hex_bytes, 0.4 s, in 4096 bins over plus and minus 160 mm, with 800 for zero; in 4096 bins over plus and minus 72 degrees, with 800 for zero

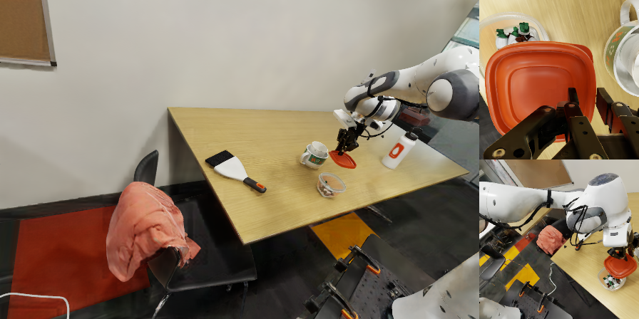R 632 494 952, -1 100 1, -15 -1 99, 25. Camera 671, 17 57 81, 96 -28 0

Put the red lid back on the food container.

8417D3A377FD8037E5FFB
